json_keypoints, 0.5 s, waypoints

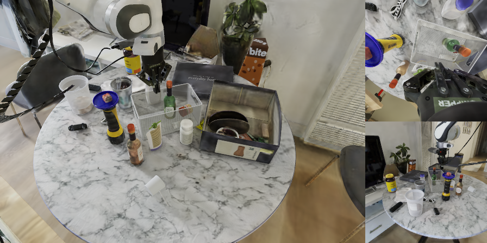R 653 24 205, -2 -7 -100, 95 -32 0, 7. Camera 133 -467 742, 58 41 -70, 60 -80 2
{"arm": {"points": [655.4, 32.6, 324.8, 640.2, 28.5, 205.1, 665.3, 20.0, 205.2]}}

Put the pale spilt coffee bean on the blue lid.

{"arm": {"points": [584.1, 81.2, 393.4, 572.4, 78.2, 273.6, 591.8, 73.3, 273.5]}}
